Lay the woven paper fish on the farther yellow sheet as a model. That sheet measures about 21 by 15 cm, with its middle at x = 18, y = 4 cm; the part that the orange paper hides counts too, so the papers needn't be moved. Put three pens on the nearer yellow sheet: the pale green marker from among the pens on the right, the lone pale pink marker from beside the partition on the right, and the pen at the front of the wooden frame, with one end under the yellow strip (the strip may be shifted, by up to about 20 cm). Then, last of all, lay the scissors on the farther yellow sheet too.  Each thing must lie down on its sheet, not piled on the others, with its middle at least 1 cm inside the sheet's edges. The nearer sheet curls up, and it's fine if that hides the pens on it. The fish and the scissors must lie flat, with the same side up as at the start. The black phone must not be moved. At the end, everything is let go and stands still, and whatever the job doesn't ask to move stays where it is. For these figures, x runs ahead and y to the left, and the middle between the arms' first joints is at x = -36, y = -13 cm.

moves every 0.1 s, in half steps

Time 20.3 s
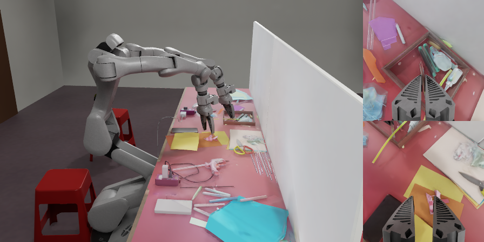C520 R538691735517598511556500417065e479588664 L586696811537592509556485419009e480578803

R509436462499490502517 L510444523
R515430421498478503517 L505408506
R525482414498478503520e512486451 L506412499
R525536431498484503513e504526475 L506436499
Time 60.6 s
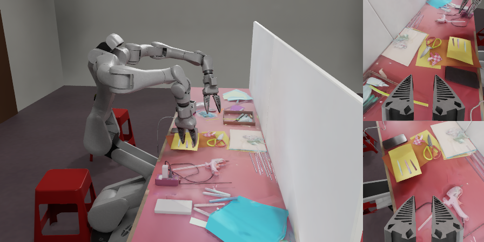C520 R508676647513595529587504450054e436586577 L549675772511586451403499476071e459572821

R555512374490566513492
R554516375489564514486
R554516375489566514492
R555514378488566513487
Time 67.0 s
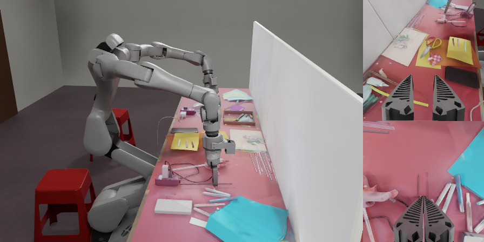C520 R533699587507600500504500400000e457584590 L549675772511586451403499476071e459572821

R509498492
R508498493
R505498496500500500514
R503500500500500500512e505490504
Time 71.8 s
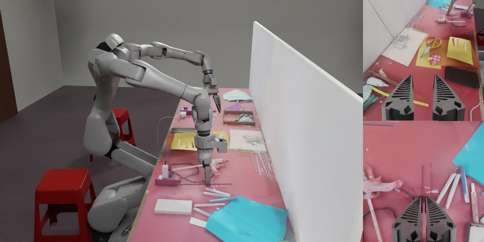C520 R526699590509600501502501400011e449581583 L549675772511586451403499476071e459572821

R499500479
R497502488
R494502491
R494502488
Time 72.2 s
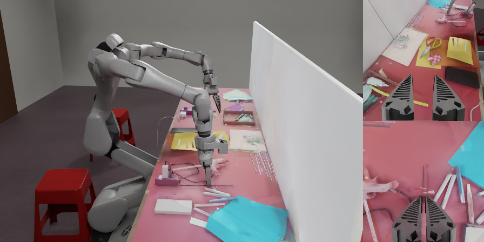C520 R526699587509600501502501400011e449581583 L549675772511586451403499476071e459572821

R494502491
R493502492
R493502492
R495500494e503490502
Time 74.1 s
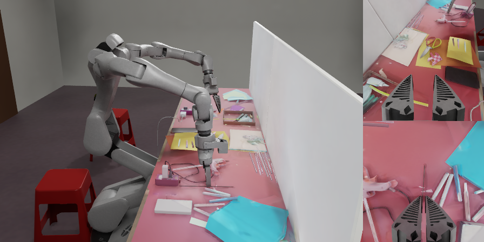C520 R525697586508600501502500400011e448578583 L549675772511586451403499476071e459572821

R494404501500500493525
R486378499498500486525
R487392500501502486524
R494420501501502488513
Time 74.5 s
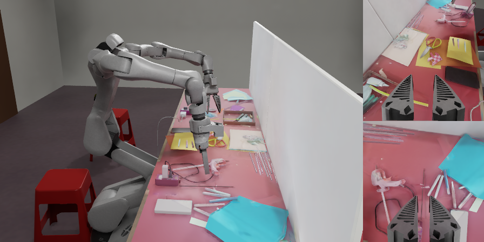C520 R523678586515599500502499400040e439572579 L549675772511586451403499476071e459572821

R496458499502500494507
R499482502
R500494500
R502494501
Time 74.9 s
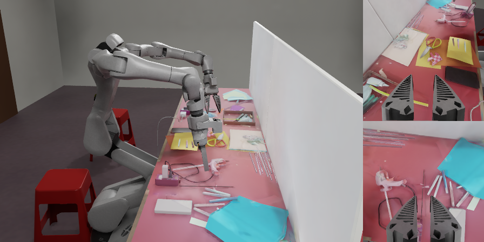C520 R522675586516599501502500400043e436572578 L549675772511586451403499476071e459572821

R502494501
R502494501
R502496501
hold
hold
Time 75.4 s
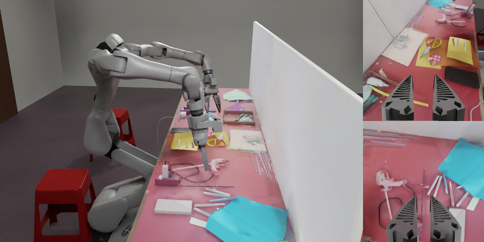C520 R522675586516599501502500400043e436572578 L549675772511586451403499476071e459572821

hold
hold
hold
hold
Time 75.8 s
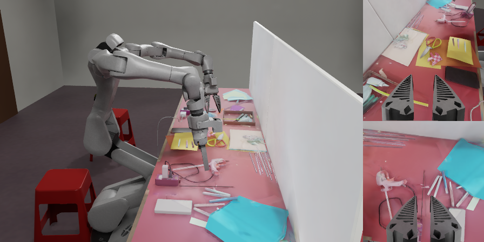C520 R522675586516599501502500400043e436572578 L549675772511586451403499476071e459572821

hold
hold
hold
hold
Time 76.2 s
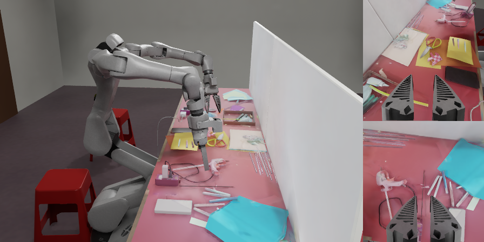C520 R522675586516599501502500400043e436572578 L549675772511586451403499476071e459572821

hold
hold
hold
hold
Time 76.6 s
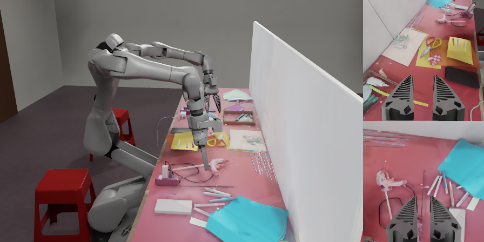C520 R522675586516599501502500400043e436572578 L549675772511586451403499476071e459572821

done
